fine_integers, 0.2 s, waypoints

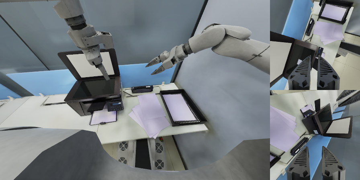R 406 -49 385, 39 62 -68, 29 62 73, 62. L 264 223 426, 20 -4 -98, -86 -49 -15, 30. Base. Head 3 45. Camera -112 28 687, 71 6 -70, 5 -100 -3
40614,-4888,38522,6348,25979,11052,6170,26419,22326,42634,-26367,15573,-2967,2969,0,0,0,562,7870

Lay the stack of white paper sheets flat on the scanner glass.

39176,-7979,35899,5096,26064,9766,6220,26982,18797,39580,-27408,14004,-2840,2949,0,1,0,553,7859
